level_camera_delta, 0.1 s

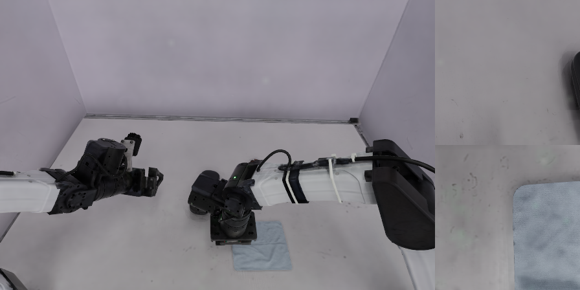R 46 622 373, -1 98 20, 100 0 4, 30. L -183 542 506, 33 59 73, 94 -17 -29, 90. Camera 661, 1 65 76, 100 -2 0

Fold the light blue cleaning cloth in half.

R502502500500500498499 L500500500
